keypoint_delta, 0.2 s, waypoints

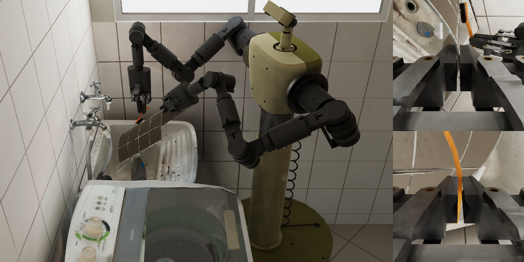R -240 1076 1741, 0 100 0, -95 0 32, 4. L -131 1001 1627, -53 67 52, -53 -74 42, 2. Camera 1560, 0 56 83, 100 0 0

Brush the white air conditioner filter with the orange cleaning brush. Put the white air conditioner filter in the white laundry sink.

R501502499496500502505500499 L500500500502503498498497502
